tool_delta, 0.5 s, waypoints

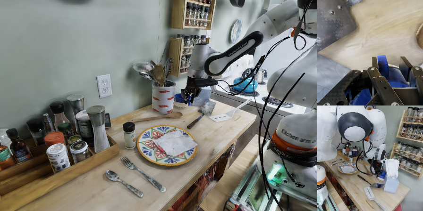R 207 405 867, -5 100 8, -91 -1 -42, 40. Camera 472, 2 45 89, 100 -4 0

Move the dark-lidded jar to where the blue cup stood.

R553539435499493487533
